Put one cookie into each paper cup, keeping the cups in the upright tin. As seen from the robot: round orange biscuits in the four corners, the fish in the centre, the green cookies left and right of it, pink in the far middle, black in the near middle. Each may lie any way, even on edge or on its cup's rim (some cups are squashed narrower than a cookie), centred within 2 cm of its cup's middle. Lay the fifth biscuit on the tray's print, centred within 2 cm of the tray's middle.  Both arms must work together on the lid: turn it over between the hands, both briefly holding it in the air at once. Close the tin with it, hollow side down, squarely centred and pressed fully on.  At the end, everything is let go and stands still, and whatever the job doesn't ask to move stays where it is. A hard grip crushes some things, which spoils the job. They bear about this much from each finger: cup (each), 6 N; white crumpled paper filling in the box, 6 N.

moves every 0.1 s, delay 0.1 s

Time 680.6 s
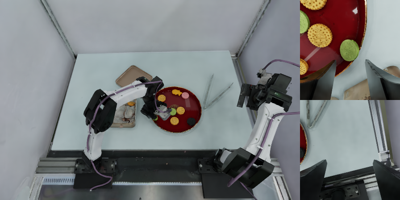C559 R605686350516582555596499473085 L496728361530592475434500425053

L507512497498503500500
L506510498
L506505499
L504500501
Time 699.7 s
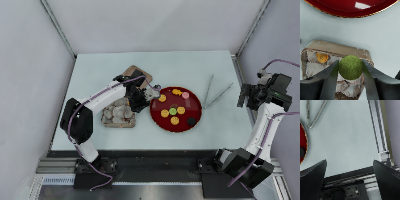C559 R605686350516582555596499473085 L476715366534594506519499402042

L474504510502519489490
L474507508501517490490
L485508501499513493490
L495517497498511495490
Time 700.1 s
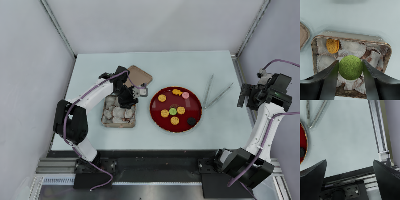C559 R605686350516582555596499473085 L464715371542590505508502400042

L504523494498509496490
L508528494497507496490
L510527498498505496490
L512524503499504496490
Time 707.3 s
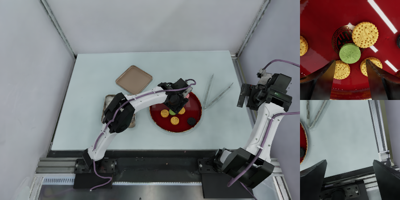C559 R605686350516582555596499473085 L525731371530592526569498428055

L501501502
L502501501
L502501501
L502501501
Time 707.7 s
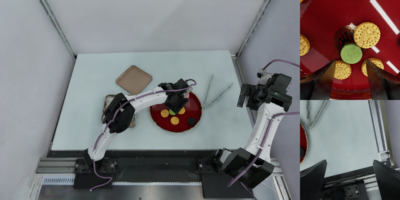C559 R605686350516582555596499473085 L525731372529592528570500428055

L502501501
L501500501
hold
hold
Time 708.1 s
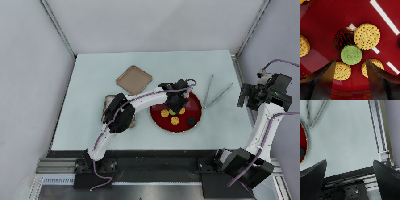C559 R605686350516582555596499473085 L526732372529591529570500428055

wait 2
L500506499
L500510500
L500514499
L498516498
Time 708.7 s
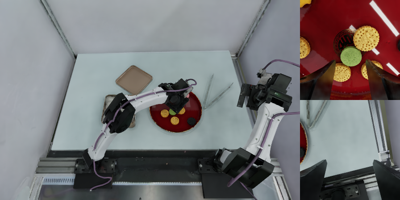C559 R605686350516582555596499473085 L526732373531591529570500428055

L497517497
L498515498
L498514498
L498514498
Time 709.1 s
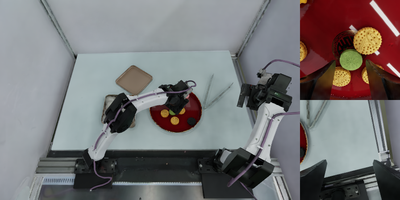C559 R605686350516582555596499473085 L527735373530591529570500428055

L497513497
L497510497
L497508497
L497506497
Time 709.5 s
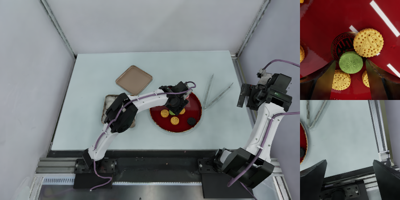C559 R605686350516582555596499473085 L527737373530591529570500428055

L497506497
L497505497
L498503498
L499502499
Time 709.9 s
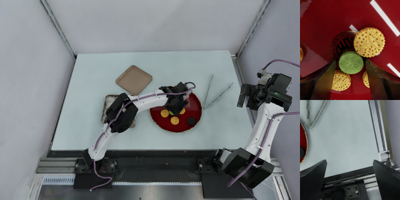C559 R605686350516582555596499473085 L526738372530591529570500428055

hold
hold
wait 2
L500500500499500500478
L500500500500500500478
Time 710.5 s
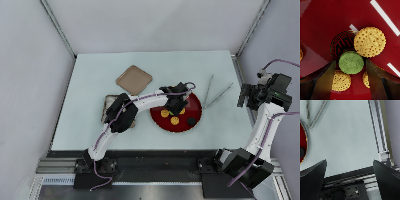C559 R605686350516582555596499473085 L526738372530591529570500428052

L500486500500500500485
L499471500500500500492
L495459499500501500492
L492448500500502500492
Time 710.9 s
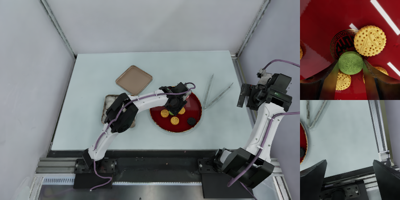C559 R605686350516582555596499473085 L525738372529592528570500428042

L479449501501505499490
L467450502502507498490
L458454502503510497490
L452463504503510498490
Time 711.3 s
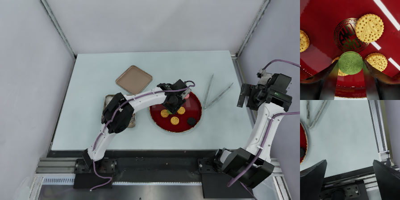C559 R605686350516582555596499473085 L520731370528593525567500426042

L453472504503512498490
L458478503503514497490
L460479503503516496490
L462476504504517495490
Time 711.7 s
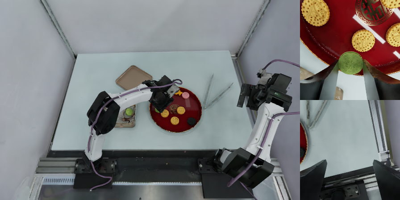C559 R605686350516582555596499473085 L504727370527594522562500422042

L464474505505518495490
L463475505505518495490
L462477504504518495490
L461480502504518496490
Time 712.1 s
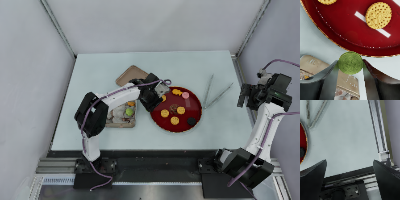C559 R605686350516582555596499473085 L491725371531593518553499415042

L460482500503518496490
L459483497503519497490
L458485495502519497490
L457486494501519498490
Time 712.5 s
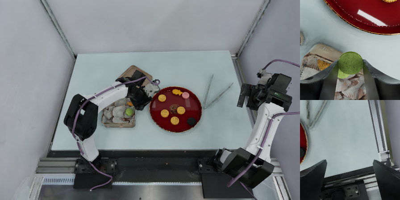C559 R605686350516582555596499473085 L478723373535592516542500409042

L457488493501519498490
L457489492500518498490
L457489490500517498490
L458489489500517498490
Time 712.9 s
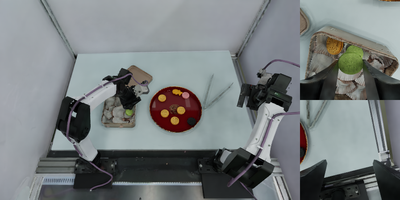C559 R605686350516582555596499473085 L463722374536592512531501405042

L458489488500516498490
L459489488500516498490
L459491488499513498490
L460492487499511497490
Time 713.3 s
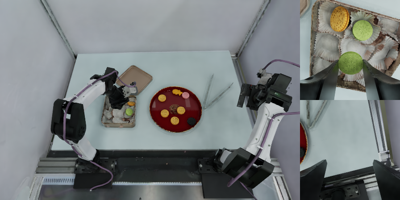C559 R605686350516582555596499473085 L449721374536593510523501403042

L474492487499509497490
L481499486499508497490
L486503488499507497490
L488507488499506496490
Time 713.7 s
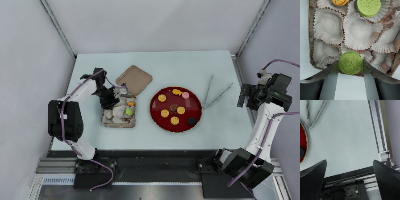C559 R605686350516582555596499473085 L439722374536593507519500402042

L490507492500505496490
L493508495501504496490
L498507497501504496490
L500506498501504496490
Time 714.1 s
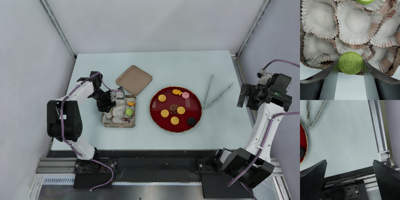C559 R605686350516582555596499473085 L434726372536593506517499402042

L500506499501503496490
L500507498500502496490
L500508498500502496490
L500507498500502496490
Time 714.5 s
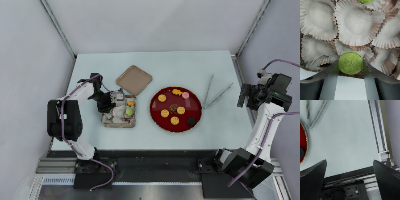C559 R605686350516582555596499473085 L433729372537593506516500401042

L502504498500502496490
L503501497499502496490
L503499497499502496490
L503498497499502496490
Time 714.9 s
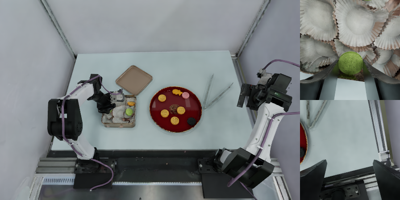C559 R605686350516582555596499473085 L433731372537593506516501401042

L503498497499502497490
L503497497499502496490
L503497497499502497490
L502498496
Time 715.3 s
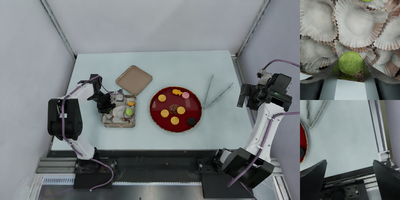C559 R605686350516582555596499473085 L433731372538592506515501401042

L501498497
L501498497
L500498498
hold
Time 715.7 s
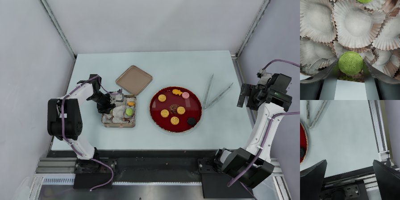C559 R605686350516582555596499473085 L434730372540591505514500401042

hold
L499498502
L499498502
L500498503
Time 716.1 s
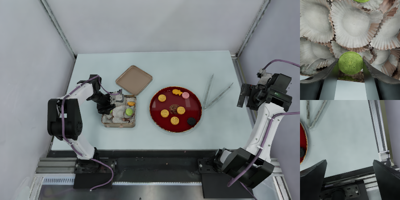C559 R605686350516582555596499473085 L434730371540592504513499401042

L500498503
L500498503
L499499502
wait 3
L499500500501499500514
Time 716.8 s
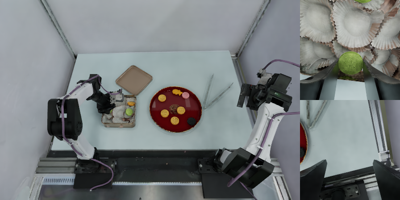C559 R605686350516582555596499473085 L434730372540591505514499401042

L499500500501499500506
L502486500
L504472499500500500495
L512462499
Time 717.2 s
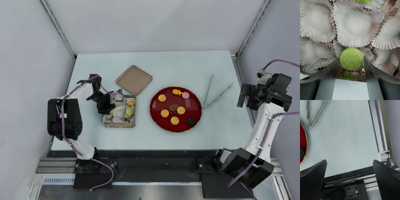C559 R605686350516582555596499473085 L434729372540591505514499401048

L519458497
L532472490499501500500
L540486485497502500500
L543497484496502500500
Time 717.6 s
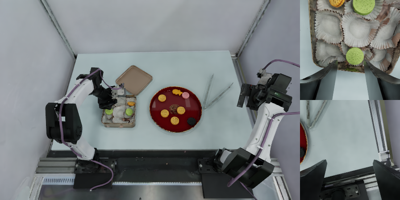C559 R605686350516582555596499473085 L440719373541591507511503401048

L543500487497501500500
L542501491499500500511
L542501494501500499511
L543502497502500499509
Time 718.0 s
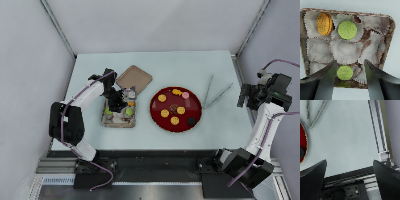C559 R605686350516582555596499473085 L454718368542591501506498400054

L543504498502501499500
L544505499502501499500
L545506501501501500500
L546505503502501500500
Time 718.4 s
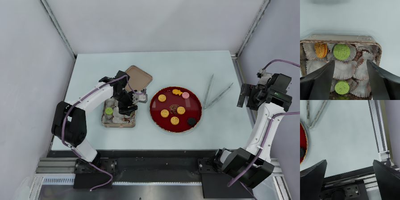C559 R605686350516582555596499473085 L467719364543590498501498400058

L547504504503502499500
L547504503503502498500
L547505503503502498500
L547506503503502498500
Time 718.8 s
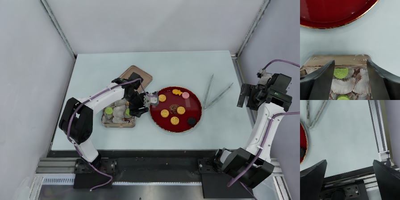C559 R605686350516582555596499473085 L481720362544590495495497400058

L548506503503502498500
L548506503503503498500
L549506503503503498500
L549506502503503498500
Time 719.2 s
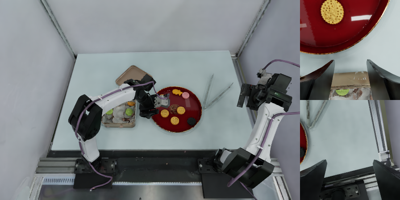C559 R605686350516582555596499473085 L494721361545589493490497401058

L549507501503503498500
L549507500503503498500
L550507501503503498500
L550507500503503498500
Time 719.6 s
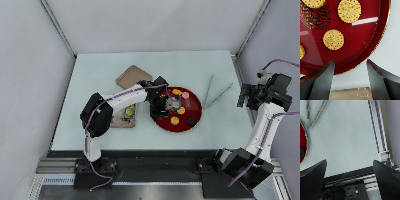C559 R605686350516582555596499473085 L508723359546588490484497401058

L550507500503502498500
L548508498502502498500
L547508497502502498500
L547508496501502499500
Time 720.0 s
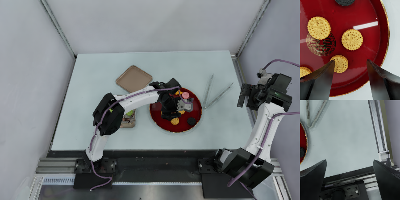C559 R605686350516582555596499473085 L523725358547587489479499402058

L546509495501502500500
L542511494500502500500
L534513493
L526513493
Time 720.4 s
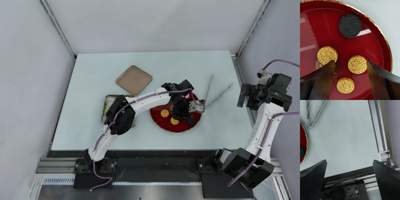C559 R605686350516582555596499473085 L538726357550586488475501403058

L517510495
L514509496
L513509497501499502500
L514509498
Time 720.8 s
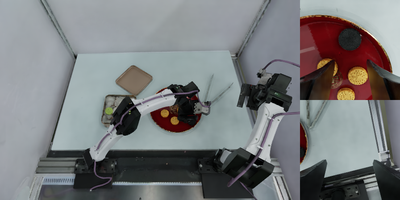C559 R605686350516582555596499473085 L544728356549586486474499403058

L513510497
L511511496
L511510497
L511509497
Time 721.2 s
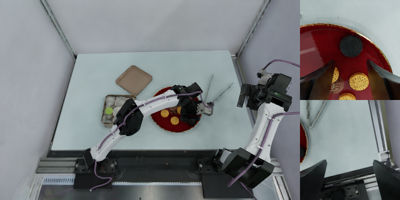C559 R605686350516582555596499473085 L547729356549586486474500403058

L511509497
L507509497
L505508498
L503507498
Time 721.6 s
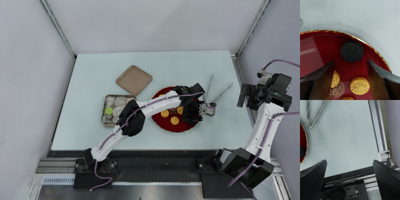C559 R605686350516582555596499473085 L549730355549586486474500403058

L503506499
L503506499
L504506499
L503506499
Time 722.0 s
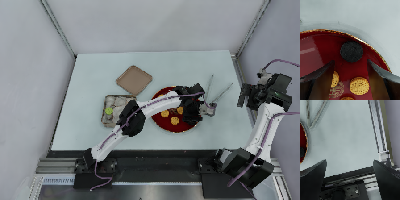C559 R605686350516582555596499473085 L549730355549586487474500403058

L503504500
L502501501
L502498502
L502498502
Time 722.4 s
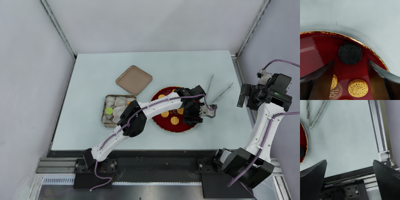C559 R605686350516582555596499473085 L550732354547587487475499403058

L502498502
L502498502
L502498502
L502498501
L502498501
L501498501
hold
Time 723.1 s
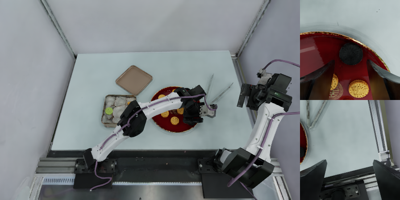C559 R605686350516582555596499473085 L550732355548587488475500403058

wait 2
L501504500
L502509499500501499500
L502512499
L500514498
L497518496
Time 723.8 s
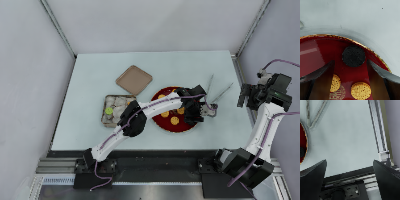C559 R605686350516582555596499473085 L552732356550586489475502403058

L496519495498501502500
L496520495498501502500
L496520495498501502500
L496518495498501502500
